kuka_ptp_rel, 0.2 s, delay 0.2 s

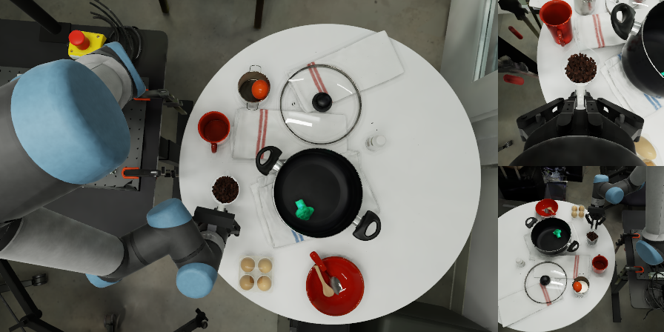R joints -237 -61 131 -140 -75 -143, 362 -188 88, 4 42 -91, 99 -11 0, 12. Camera 438 -129 1058, -1 8 -100, 99 10 0

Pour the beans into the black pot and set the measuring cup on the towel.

PTP_REL {A1 3.97, A2 -2.41, A3 -3.32, A4 1.92, A5 -0.94, A6 8.04}
GRIP(0.0)
